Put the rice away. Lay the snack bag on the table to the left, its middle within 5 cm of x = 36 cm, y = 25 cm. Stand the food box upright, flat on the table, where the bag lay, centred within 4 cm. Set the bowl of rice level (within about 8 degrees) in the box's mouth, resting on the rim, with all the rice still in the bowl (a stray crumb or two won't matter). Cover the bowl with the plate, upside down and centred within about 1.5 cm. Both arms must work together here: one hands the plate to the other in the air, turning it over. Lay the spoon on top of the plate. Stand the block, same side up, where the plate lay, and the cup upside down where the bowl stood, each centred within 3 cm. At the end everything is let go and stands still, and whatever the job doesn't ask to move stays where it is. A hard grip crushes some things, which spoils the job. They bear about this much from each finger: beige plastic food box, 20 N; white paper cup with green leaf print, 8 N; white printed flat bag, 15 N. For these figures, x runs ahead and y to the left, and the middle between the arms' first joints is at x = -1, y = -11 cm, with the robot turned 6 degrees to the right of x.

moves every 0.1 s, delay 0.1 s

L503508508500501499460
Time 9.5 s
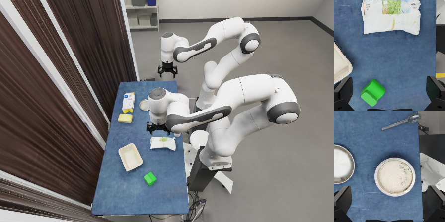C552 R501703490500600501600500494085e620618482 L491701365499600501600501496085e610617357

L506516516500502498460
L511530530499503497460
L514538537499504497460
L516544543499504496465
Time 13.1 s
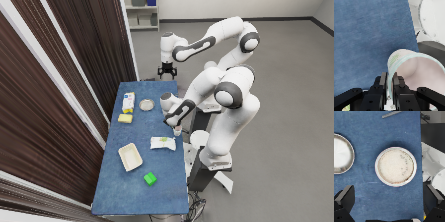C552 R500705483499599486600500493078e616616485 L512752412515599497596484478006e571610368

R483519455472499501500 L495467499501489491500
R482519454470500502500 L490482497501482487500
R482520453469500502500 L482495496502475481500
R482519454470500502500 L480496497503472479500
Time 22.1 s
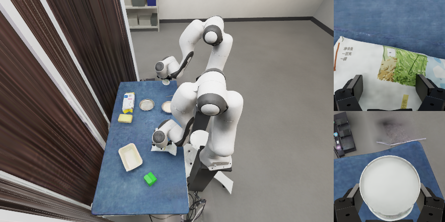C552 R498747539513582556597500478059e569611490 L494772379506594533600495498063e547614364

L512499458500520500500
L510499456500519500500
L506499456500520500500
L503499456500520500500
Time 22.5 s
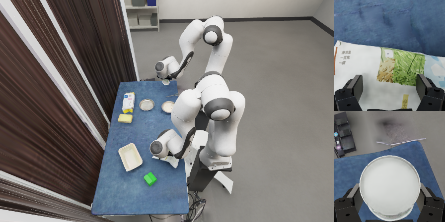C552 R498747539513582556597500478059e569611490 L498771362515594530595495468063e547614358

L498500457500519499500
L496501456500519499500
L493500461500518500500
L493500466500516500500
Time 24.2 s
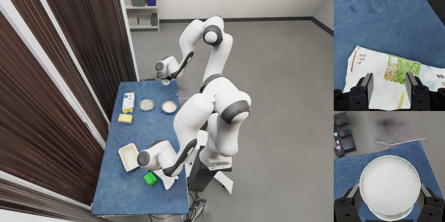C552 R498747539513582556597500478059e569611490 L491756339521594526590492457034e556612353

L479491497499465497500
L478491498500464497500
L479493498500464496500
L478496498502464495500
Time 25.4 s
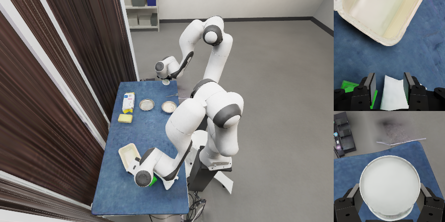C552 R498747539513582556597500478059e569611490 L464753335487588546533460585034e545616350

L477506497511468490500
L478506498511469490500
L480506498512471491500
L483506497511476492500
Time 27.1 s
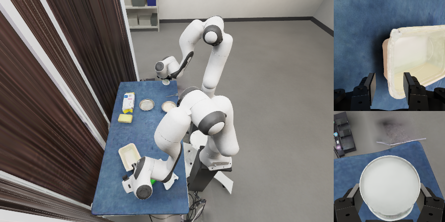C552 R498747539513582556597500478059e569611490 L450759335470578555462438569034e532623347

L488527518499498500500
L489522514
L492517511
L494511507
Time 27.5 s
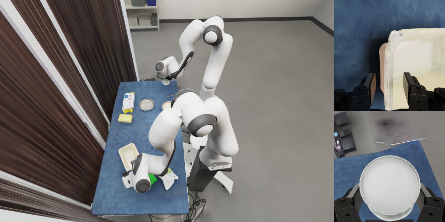C552 R498747539513582556597500478059e569611490 L446768342470579554461438568034e526627348

L496510505
L498506502499500500479
L499502501499500500479
L499500499500500500483
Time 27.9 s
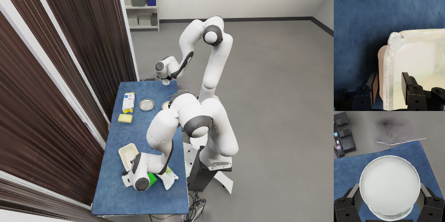C552 R498747539513582556597500478059e569611490 L445771343470579553461439569020e524628348

L500500500500500500493
hold
hold
hold
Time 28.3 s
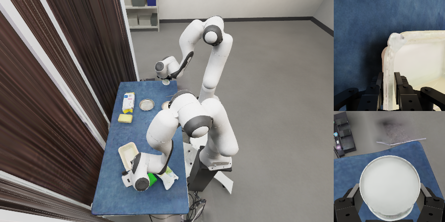C552 R498747539513582556597500478059e569611490 L445771343470579554461438568013e525628349

L500488500
L500475500
L501471500
L503477500
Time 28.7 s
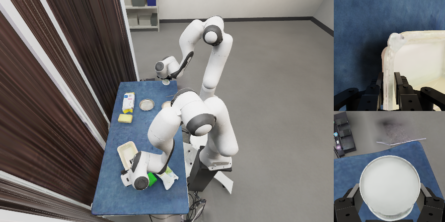C552 R498747539513582556597500478059e569611490 L444763343469579553461438569013e527626349

L503493500
L501498501
hold
hold
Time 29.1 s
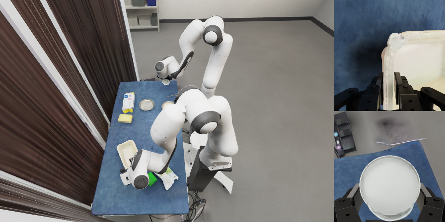C552 R498747539513582556597500478059e569611490 L445761343469579553461439569013e530623350

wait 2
L503499506500507500500
L506500510500513500500
L510500517499522499500
L514502521498530500500
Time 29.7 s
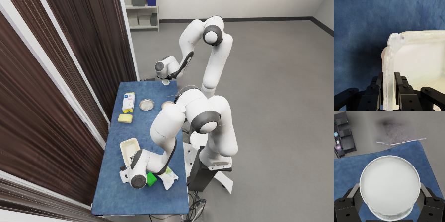C552 R498747539513582556597500478059e569611490 L447761347477579557472439574013e530624350

L516502526499534499500
L516502525499535499500
L517502525498535499500
L515501526498535500500
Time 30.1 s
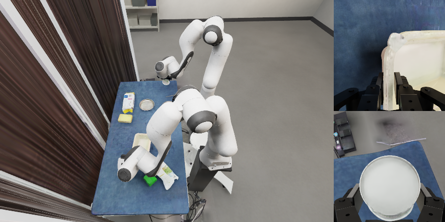C552 R498747539513582556597500478059e569611490 L456761359512581558517441579013e527625353

L516501527499535501500
L516502525499535500500
L516502525499535500500
L515502526499536501500
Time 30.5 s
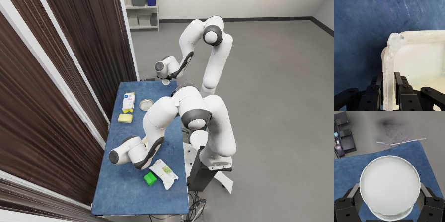C552 R498747539513582556597500478059e569611490 L463761370539582542556443560013e525627358

L515501526499536501500
L516502525499535501500
L514502523499532501500
L512502521500528501500
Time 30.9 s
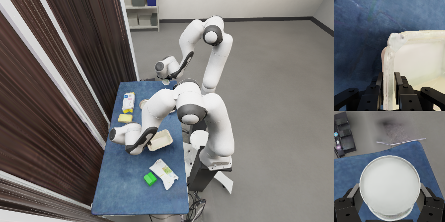C552 R498747539513582556597500478059e569611490 L470762381553583516580445524013e525627365

L510503515500522501500
L508505511500517501500
L504514505500509501500
L501521502
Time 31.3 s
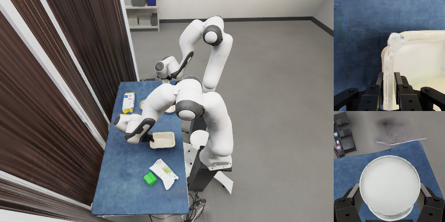C552 R498747539513582556597500478059e569611490 L474764387555584501584445503013e524628369

L499522499
L498517500
L498506503501501500522
L499502502501501500522
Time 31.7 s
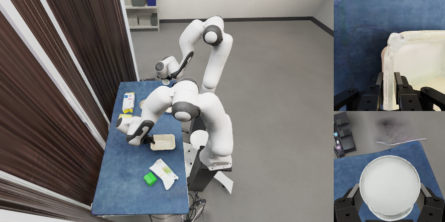C552 R498747539513582556597500478059e569611490 L474770386554584501584445503017e521630370

L499501502501500500518
L499501501501500500509
hold
L500501501
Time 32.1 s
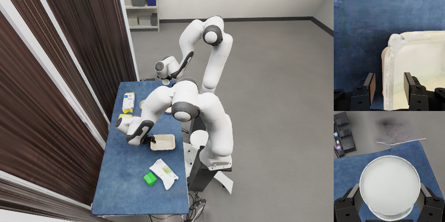C552 R498747539513582556597500478059e569611490 L474770386555584501584445503035e521631370

L500501502
hold
hold
hold
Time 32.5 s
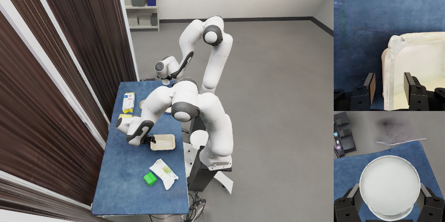C552 R498747539513582556597500478059e569611490 L474771386555584502584445503035e521630370

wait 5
L493490499
L486479499
L480467500
L480463501499499499500
L491475514499495499494
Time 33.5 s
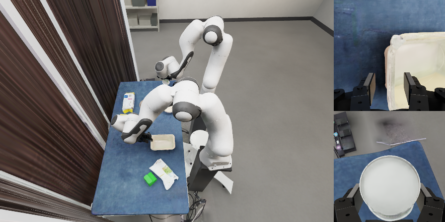C552 R498747539513582556597500478059e569611490 L466760387554584503584446503035e522629369

L502486527500492499494
L515498547501488499500
L520500557501484500500
L522501563501482499500
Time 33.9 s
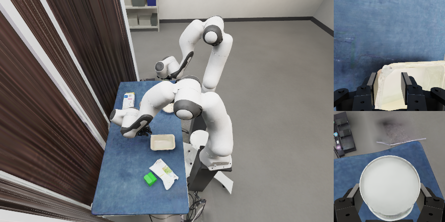C552 R498747539513582556597500478059e569611490 L470757405554583513581444518028e525628372

L523500562501482498500
L521500562502483497500
L522501563502483497500
L522501560502483496500
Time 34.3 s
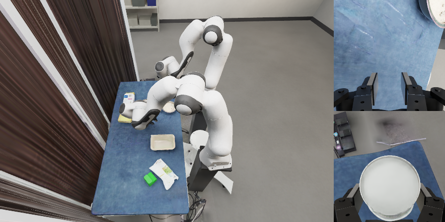C552 R498747539513582556597500478059e569611490 L479757432552580530571440536028e528627377

L521500558501484496500
L516500547501487496500
L513501539501489497500
L508502525501492498500
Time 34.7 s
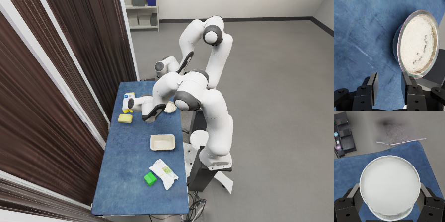C552 R498747539513582556597500478059e569611490 L486757453550576541558435549028e529627381

L506501516501496499500
L502500506
hold
hold
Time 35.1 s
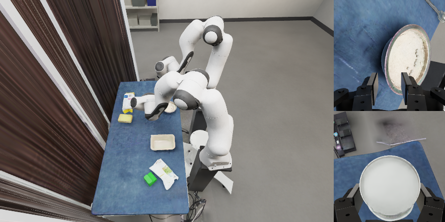C552 R498747539513582556597500478059e569611490 L487757457549575544556434550028e529627382

hold
hold
L506511505
L511522510
L514529514
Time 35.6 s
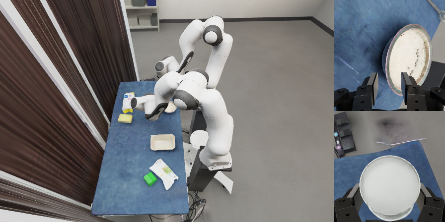C552 R498747539513582556597500478059e569611490 L490761458549575543556434550028e528629383

L514525514
L510515510
L507511508
L503506504500499500472
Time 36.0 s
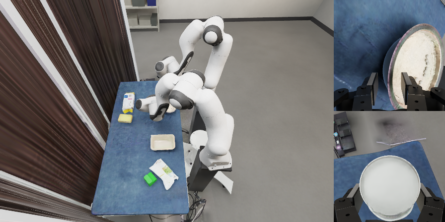C552 R498747539513582556597500478059e569611490 L494770463549575543556434550028e525633387

L501503502500499500472
L500499501500500500476
L500499500500500500485
L500499500500500500489
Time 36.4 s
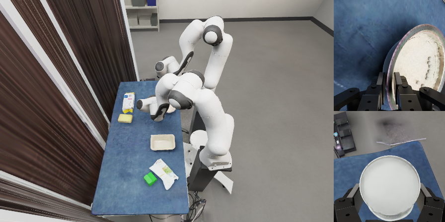C552 R498747539513582556597500478059e569611490 L495770463549575544556434551011e525633387

L500499500500500500489
L500487500500500500489
L500475500
L500462490500502500490
L499460480500505500490
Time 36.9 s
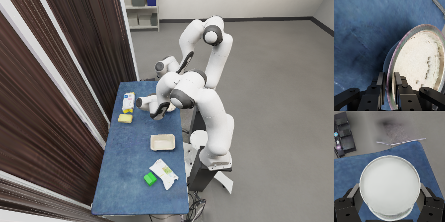C552 R498747539513582556597500478059e569611490 L494762463549576543557435550011e528629385

L495473461500509499490
L492486450500513499490
L491496443500514499490
L490495444500514500490
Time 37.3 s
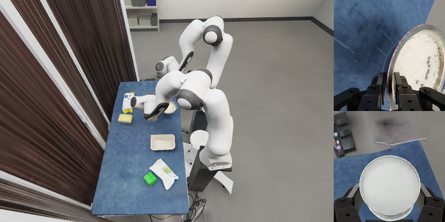C552 R498747539513582556597500478059e569611490 L491755444556575535564434540011e532624379

L491492446500514500490
L491492444499515500490
L491494444500515500490
L490494444500515500490
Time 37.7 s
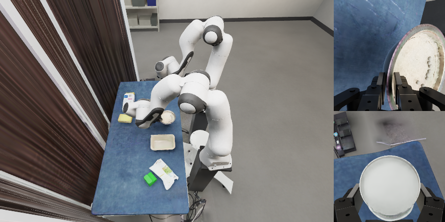C552 R498747539513582556597500478059e569611490 L487752420562576522572435525011e531624373

L491494445500514499490
L491494444499514499490
L491495448500513500490
L491496452500513500490
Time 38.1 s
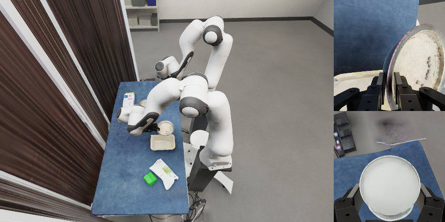C552 R498747539513582556597500478059e569611490 L483750397565576508575435510011e530624369

L495507467500509499490
L497517479500506499490
L499522493500503500490
L499517498
